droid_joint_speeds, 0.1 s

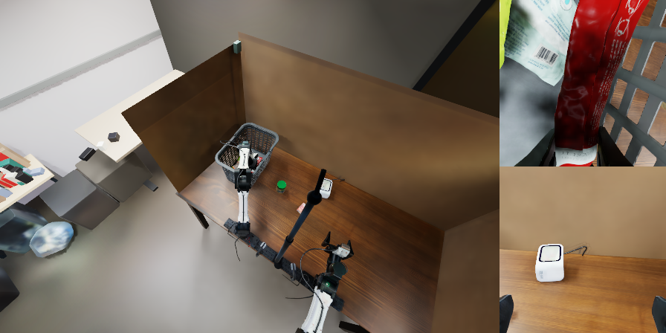R joints 4 1 1 0 -6 1, 243 -217 203, 99 17 1, 17 -99 -2, 104. L joints 33 132 121 -82 20 17, 397 449 110, 17 -31 -94, 26 -90 34, 27. Camera -250 27 1274, 46 33 -82, 58 -82 0

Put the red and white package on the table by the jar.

[0.00, 0.00, 0.00, 0.00, 0.00, 0.00, 0.00, 0.01, -0.08, 0.02, -0.01, -0.02, -0.02, 0.78]
